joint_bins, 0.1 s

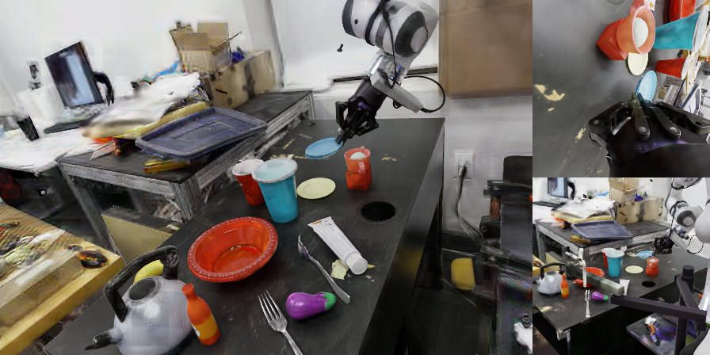R joints -23 29 -11 -123 80 135 -51, 539 -224 83, 52 42 -74, 58 47 67, 6. Camera 232 537 441, 53 -71 -46, -84 -49 -22

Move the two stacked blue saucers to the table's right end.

128 128 128 128 128 128 128 0
